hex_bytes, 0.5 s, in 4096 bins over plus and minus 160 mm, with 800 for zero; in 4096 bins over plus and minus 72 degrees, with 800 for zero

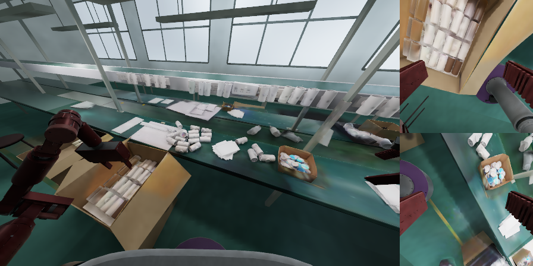R 477 252 179, 1 93 37, 77 -24 59, 92. L -399 467 340, 3 99 12, 100 -3 1, 92. Base. Camera 648, 0 61 79, 100 0 0

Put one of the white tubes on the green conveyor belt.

80080080080080080000080080080080080080000092B865845
